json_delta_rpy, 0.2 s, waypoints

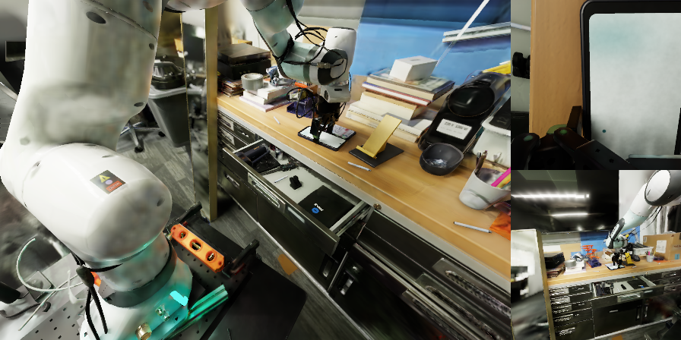R 667 -69 6, 0 -1 -100, 99 -13 1, 84. Camera -12 -297 429, 59 48 -65, 62 -79 -3

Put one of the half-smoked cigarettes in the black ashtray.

{"arm": {"position": {"x": 4.0, "y": 0.5, "z": 12.2}, "rotation": {"roll": 0.2, "pitch": -1.0, "yaw": 0.0}, "grip": 1.00}}
